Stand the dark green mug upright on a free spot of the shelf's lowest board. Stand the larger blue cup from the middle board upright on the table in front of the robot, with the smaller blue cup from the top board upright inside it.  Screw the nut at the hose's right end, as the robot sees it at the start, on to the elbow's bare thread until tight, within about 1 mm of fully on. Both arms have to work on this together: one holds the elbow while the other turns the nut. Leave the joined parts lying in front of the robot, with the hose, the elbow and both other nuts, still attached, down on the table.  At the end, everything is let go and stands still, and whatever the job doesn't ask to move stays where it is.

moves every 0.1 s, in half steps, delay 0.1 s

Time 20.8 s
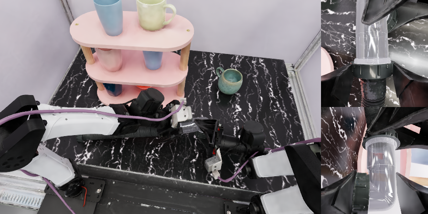C556 R530663337407518532486402513064 L518663338582553522510524404064

R503492504 L509480519574498497500
R501490504 L509478517572498497500
R501490504 L509476517572498497500
R501490504 L508476515570498498500
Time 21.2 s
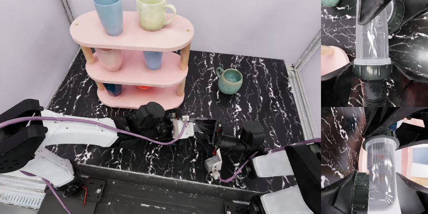C556 R530663337407518531486402513064 L518664339580547538510552415064

R501492504 L508478513571498499500
R503494504 L510480513564500498500
R503496504 L509480509561500499500
R503496504 L509480507548502497500
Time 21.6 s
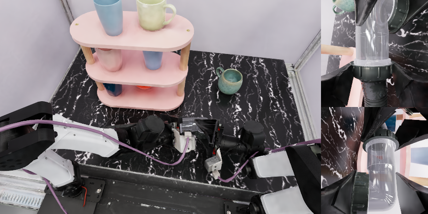C556 R530663337407517532486402513063 L518663341578536551509574433064

R503496504 L509480503538504496500
R503498504 L508482501526506496500
L510484497518506497500
L509486495512506496500
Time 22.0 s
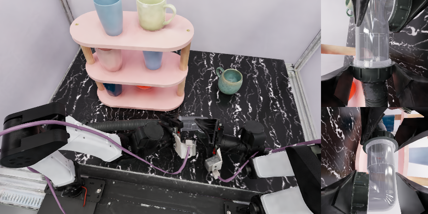C556 R530662337407516532487401510063 L518662342577530556509583444064

R502506502 L509490493508506497500
R502506502 L509492493505506495500
R502508502 L509494493505506495500
R502508502 L509494493503506495500
